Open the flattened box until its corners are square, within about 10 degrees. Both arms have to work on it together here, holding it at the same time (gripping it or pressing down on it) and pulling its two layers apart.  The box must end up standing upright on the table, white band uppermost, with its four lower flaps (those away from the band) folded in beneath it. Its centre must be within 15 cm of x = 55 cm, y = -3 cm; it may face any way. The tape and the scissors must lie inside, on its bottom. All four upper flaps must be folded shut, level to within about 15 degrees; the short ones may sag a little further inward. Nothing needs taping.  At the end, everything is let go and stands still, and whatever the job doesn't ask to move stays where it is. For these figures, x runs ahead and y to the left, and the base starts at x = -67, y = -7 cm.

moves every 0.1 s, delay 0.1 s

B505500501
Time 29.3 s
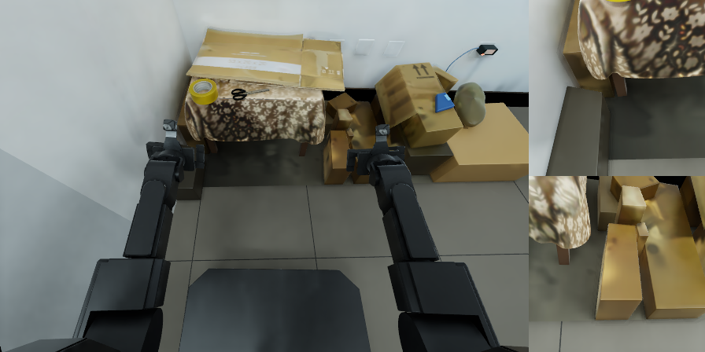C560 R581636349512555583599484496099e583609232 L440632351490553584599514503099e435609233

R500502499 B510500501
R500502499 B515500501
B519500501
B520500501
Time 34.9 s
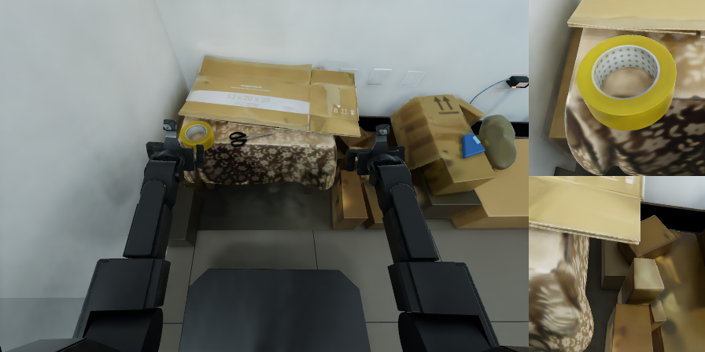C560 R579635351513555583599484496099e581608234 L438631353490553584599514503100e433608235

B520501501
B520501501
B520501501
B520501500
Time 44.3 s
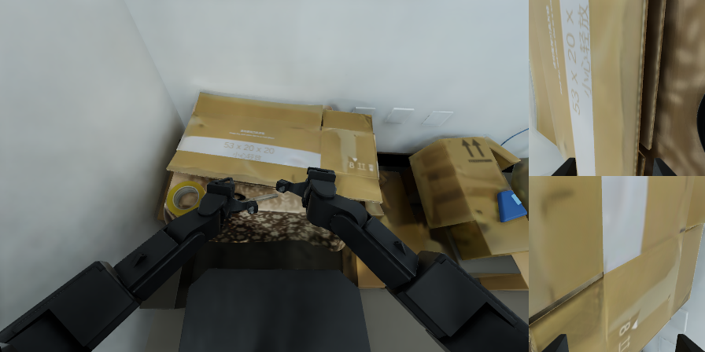C561 R535644327515564576512423563054e589609241 L472653328515554582491584446039e409603240

R494509498 L504510509
R497509497 L504508509
R497509497 L504506509
R496509496 L504506508
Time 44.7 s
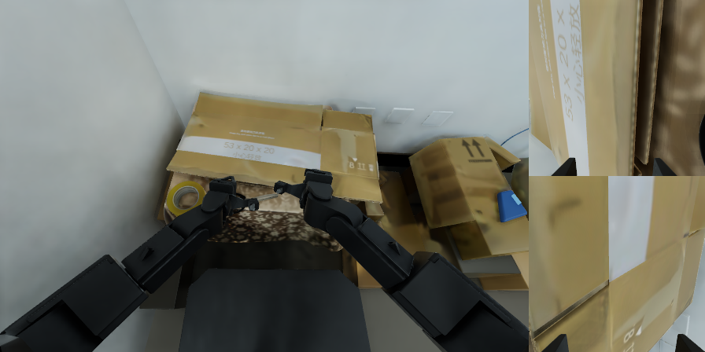C561 R535645327514563576512422562054e588609241 L473656331515555582491584446039e411604242

R496509496 L504506508
R496509495500499500500 L504505508
R495506496 L504504505
R496506495 L504502503
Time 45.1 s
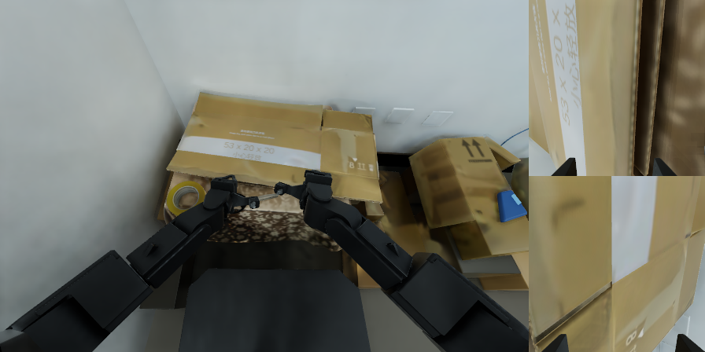C561 R535647327514562577512422561054e588609241 L473657333515555582491584446039e412605243

R496504496 L504501502
R496504496 L504501502
R496504496 L504500502
R496504496 L503500502
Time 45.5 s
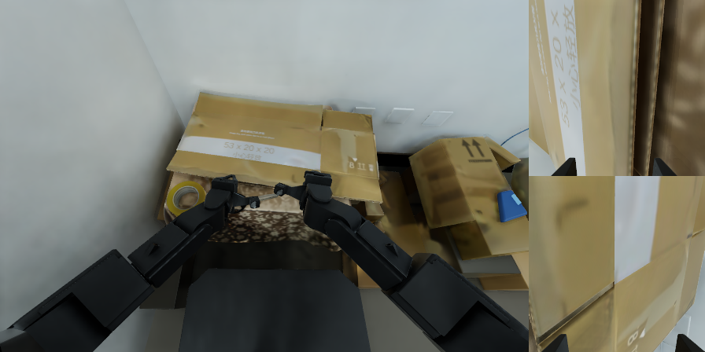C561 R535647327514563577512422561054e588609240 L473658333515555582491584446039e412605244

R496503497
R498501499
hold
hold
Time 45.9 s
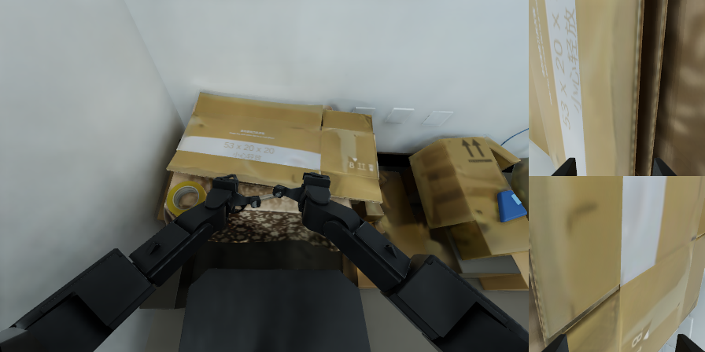C561 R534648326514563576511422562054e587609240 L474658334515555582491584446039e413605244

hold
L501499503
L501499506
L501498507
L500501506
L500504505
L500505504
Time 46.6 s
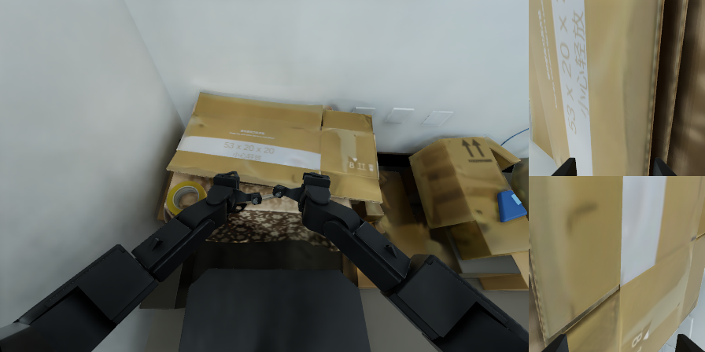C561 R534648326514563576511422562054e587609240 L474657336516554582491584446039e414605246

L500503502
hold
hold
hold
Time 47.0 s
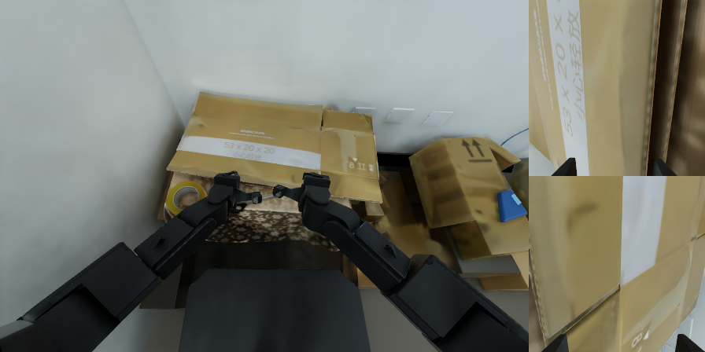C561 R534648326514563576511422562054e587609240 L475658337515555582491584446039e415605247

hold
L500503503
L501505506
L501505505
L501504504
L500505504
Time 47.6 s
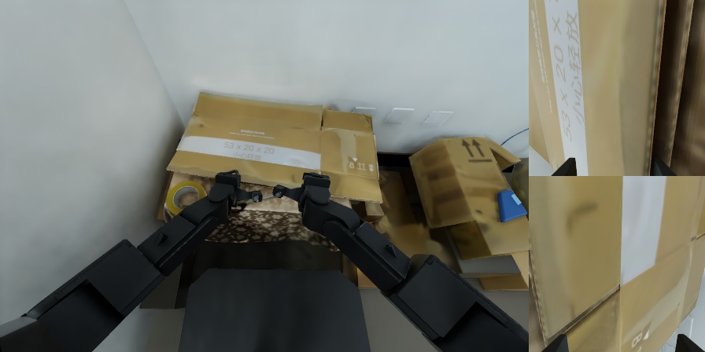C561 R534648326514563576511422562054e587609240 L475660338516555582491584446039e416605248

L500505505
L501502506
L502501506
L501501505
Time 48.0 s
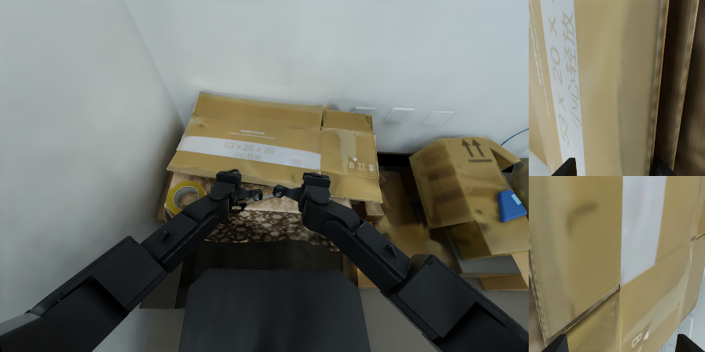C561 R534648326514563576511422562054e587609240 L475661340515555582491584446039e417606249

L500501502
hold
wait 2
R500504499503500499500 L500498502
R499507499506500499500 L501496504
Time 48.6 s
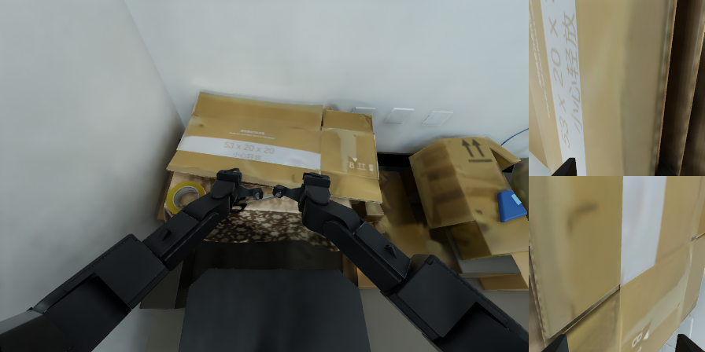C561 R534647327514560579511420559054e587609240 L475661341515555582491584446039e417605250

R499517494504500499500 L501491506
R499521493504500498500 L502487506502500499500
R498520494504500499500 L502482506504500499500
R498519495503500499500 L503478506504501498500
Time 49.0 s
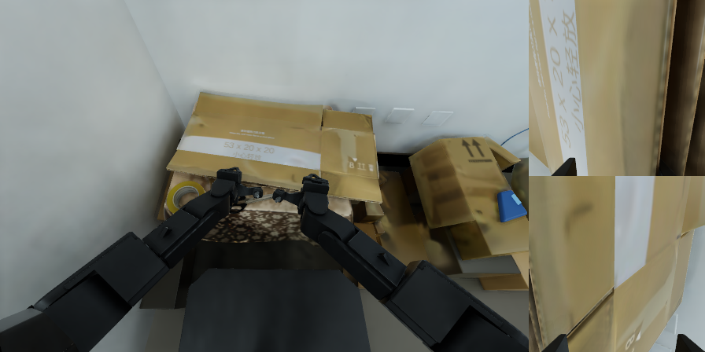C561 R534652327515552584510415551054e586610238 L475660342515555582490584446039e417605251

R499515495 L502476507505501498500
R499512496501500499500 L501476508505500499500
R500506508 L499483505503500499500
R502506517 L498488504
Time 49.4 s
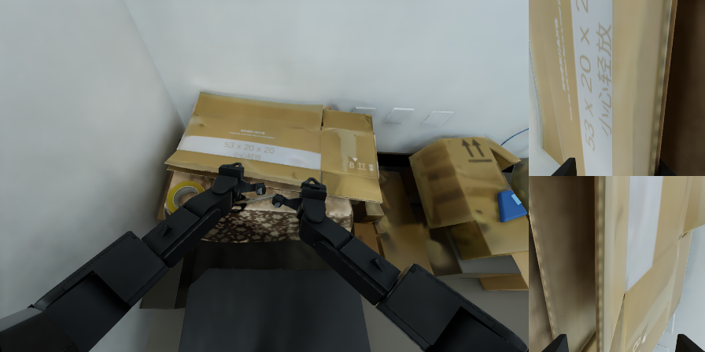C561 R534656326516549586509413549054e585611238 L478654343517552584491586449039e417605251

R504502525 L496492503
R505497531 L495493502
R505497521498502501472 L494494493501500500489
R505497511496502501471 L492494483500500500489
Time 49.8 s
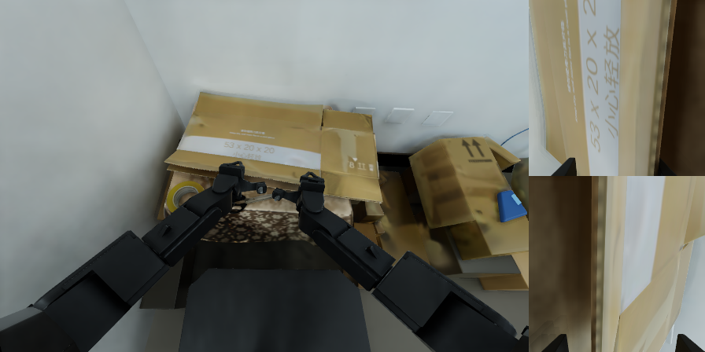C561 R534657334515551585508414550040e584610242 L478653344517551584491586450034e417605250

R503495506497501502460 L491498475499500500486
R502491508498502502477 L492504469498500500493
R504488510493502503492 L493511473492500501477
R503488510487501503500 L494515479486500502481
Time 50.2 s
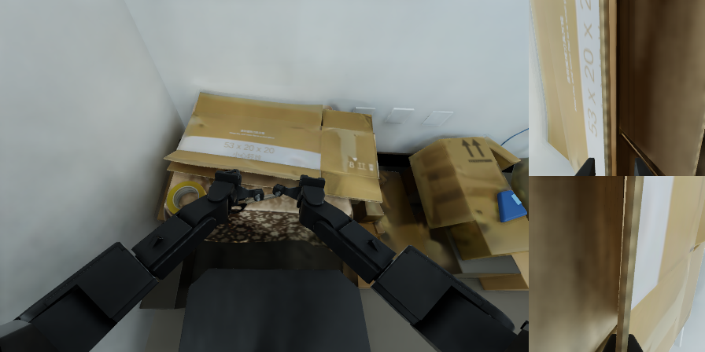C561 R534657334514557581509418556004e584610245 L476653336516553583490585448014e414605247

R504486513485501503500 L496517499485500503494
R504487513485500503500 L498518513486500502500
R504490510491500502497 L497511520492498501500
R503494506 L502510516496498500500
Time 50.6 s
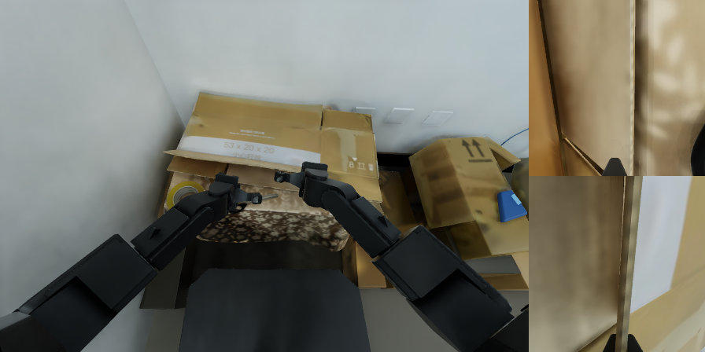C561 R535653338512574566512433573004e584608251 L474660337513569571486572432000e414604251

R501497503 L505514510497499500500
R501498502 L502517509496499500500
R501498502 L501510509
L501509504
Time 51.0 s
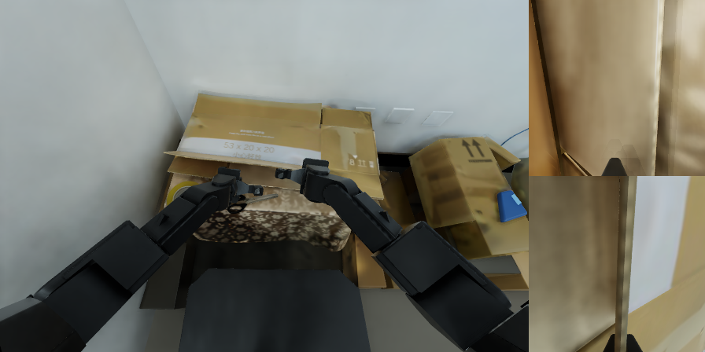C561 R535653338512574566512433573004e584607252 L475664341513572569487570430000e417604255

L503512498
L503513497
L503512498
L502510498
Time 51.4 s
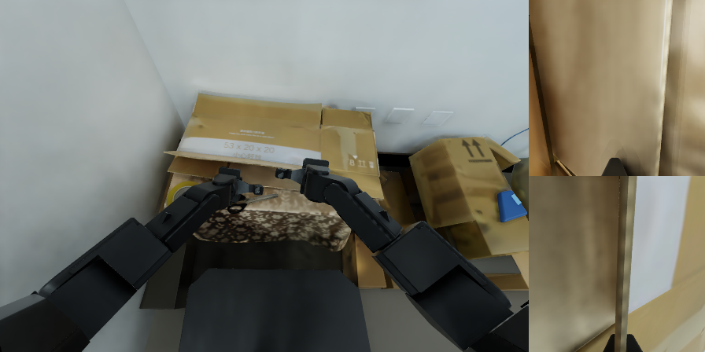C561 R535653338512575566512433574004e584607252 L475667341513572568488570429000e419604257

L502509499
L502511499
L501511498
L500511496
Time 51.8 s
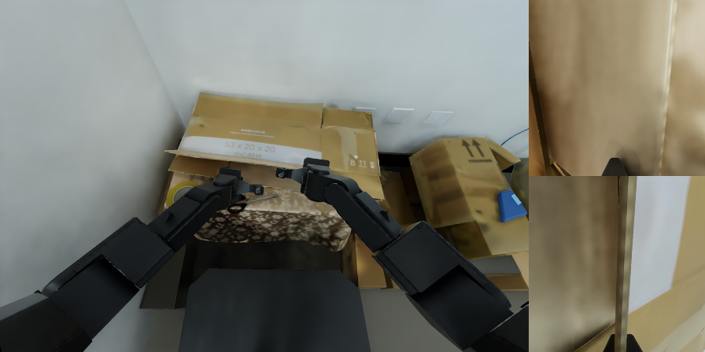C561 R536653339512575566513433573004e584607252 L475667342514571569488571430000e419604257

L500511495
L500511495
L500511495
L500510495
L500511495
L500511495
L500510495
R501489498 L500510495
R502478497 L500511495
R504467498 L499511495
